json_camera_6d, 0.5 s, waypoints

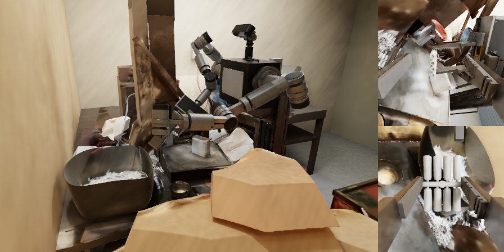R -67 26 1176, -60 74 -31, -78 -62 1, 45. L -87 11 1102, 2 -3 100, 62 -78 -4, 62. Camera 617, 0 -94 -34
{"right": {"position": [-0.067, 0.026, 1.176], "rotation": [0.185, -0.245, -0.952, -0.782, -0.624, 0.009], "gripper": 0.045}, "left": {"position": [-0.087, 0.011, 1.102], "rotation": [-0.781, -0.625, 0.002, 0.624, -0.780, -0.036], "gripper": 0.062}}

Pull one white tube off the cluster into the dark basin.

{"right": {"position": [-0.067, 0.026, 1.176], "rotation": [0.184, -0.246, -0.952, -0.781, -0.624, 0.010], "gripper": 0.030}, "left": {"position": [-0.086, 0.020, 1.152], "rotation": [-0.785, -0.620, 0.009, 0.620, -0.785, -0.020], "gripper": 0.062}}
